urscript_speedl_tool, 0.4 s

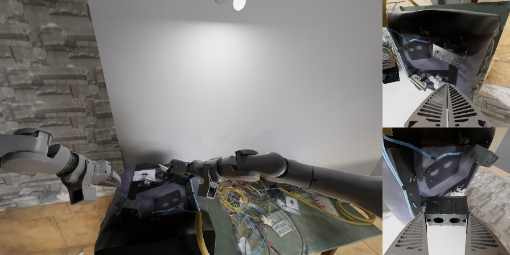R -40 484 555, -63 56 54, -76 -58 -29, 96. L -290 463 472, 20 81 55, -92 34 -18, 0. Base. Camera 969, 0 41 91, 100 -1 0

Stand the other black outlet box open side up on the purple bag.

speedl(in_tool([0.000, 0.000, 0.000, 0.00, 0.00, 0.00]), a=5) # right
rq_move(60) # right
speedl(in_tool([0.089, 0.004, 0.012, -0.14, -0.06, 0.48]), a=5) # left
rq_move(92) # left
set_base([0.000, 0.000, 0.000])
